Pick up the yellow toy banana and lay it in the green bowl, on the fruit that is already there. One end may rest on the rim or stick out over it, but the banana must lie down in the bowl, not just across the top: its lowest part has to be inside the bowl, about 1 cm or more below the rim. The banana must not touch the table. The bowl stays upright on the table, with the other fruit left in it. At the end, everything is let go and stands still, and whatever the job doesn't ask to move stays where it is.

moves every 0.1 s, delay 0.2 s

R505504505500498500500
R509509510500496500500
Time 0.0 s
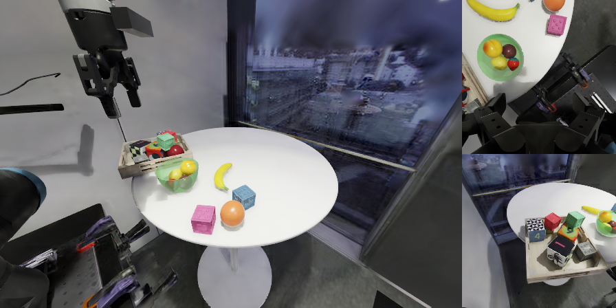C529 R443523338502600502507501400085

R520519521500489500500
R526526529499484500500
R535535538499475501500
R537539542499470501500
R539542543499464501500
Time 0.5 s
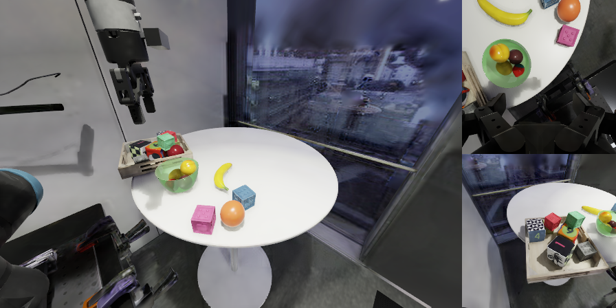C529 R451529345502600502521501402085

R538542543499463501500
R538543541499462501500
R537543541499462501500
R536546540499463500500
R535548540499464500500
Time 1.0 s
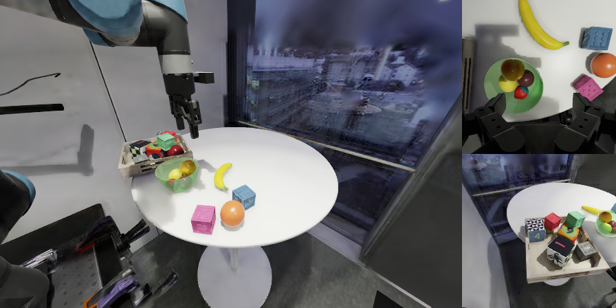C529 R468547364501600501569500427085

R534554538499469500500
R533558537499472501500
R525559528499484501500
R517557521500493501500
R507544510
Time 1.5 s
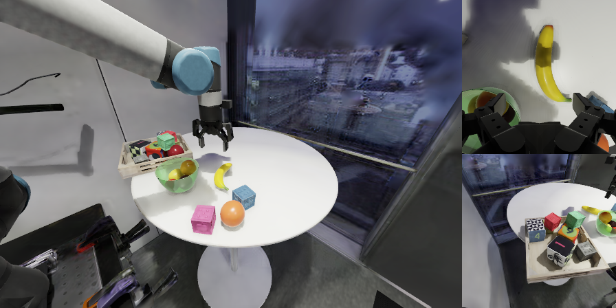C529 R484570381500600500595500469085

R502533505
R498517501
R497509500
R497503500
R497503500
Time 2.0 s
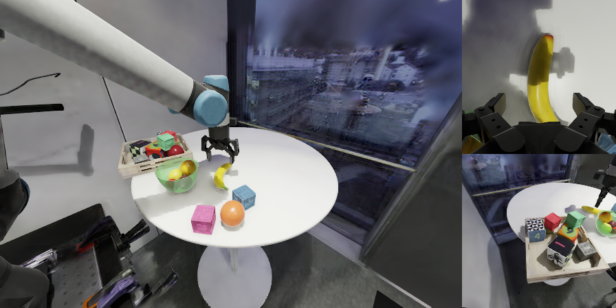C529 R488585385500600501596500471085

R497502500
R497502500
R498502500
R498501500
hold
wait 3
